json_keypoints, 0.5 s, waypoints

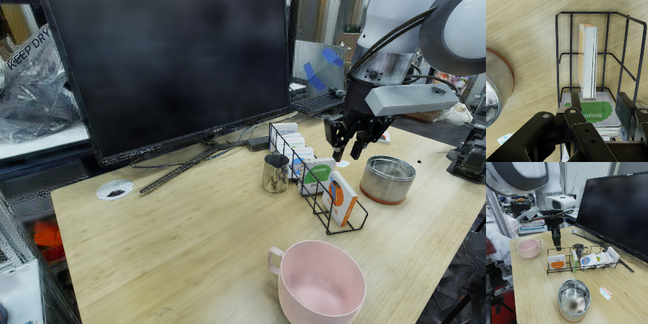R 518 17 167, 9 -7 -99, 56 83 -1, 39. Camera 369 504 428, 58 -62 -53, -73 -69 2
{"arm": {"points": [507.8, 24.9, 286.7, 501.5, -7.7, 167.7, 534.8, 41.3, 167.2]}}

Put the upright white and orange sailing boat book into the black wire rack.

{"arm": {"points": [496.5, 27.3, 312.7, 489.2, -3.2, 193.2, 521.5, 46.4, 193.2]}}
